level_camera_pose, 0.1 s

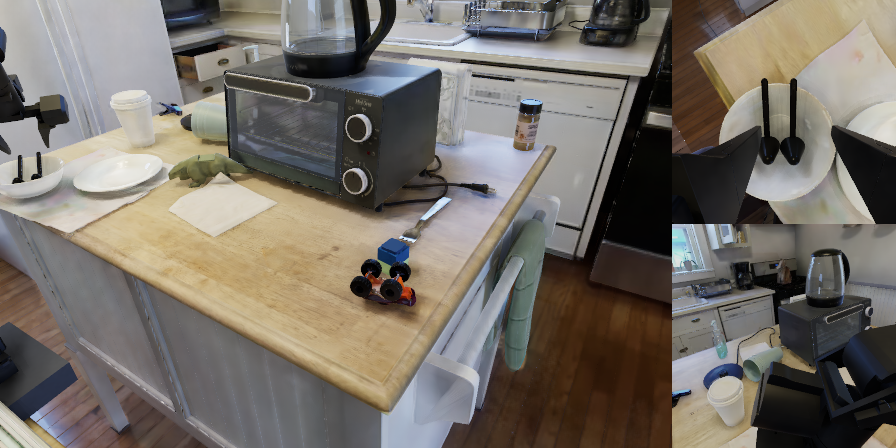R -615 314 821, -15 92 35, 92 0 40, 63. Camera 405, -2 53 85, 100 4 0
R346579455485592535592500540063

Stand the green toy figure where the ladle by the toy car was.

R349579456486592536594500535062
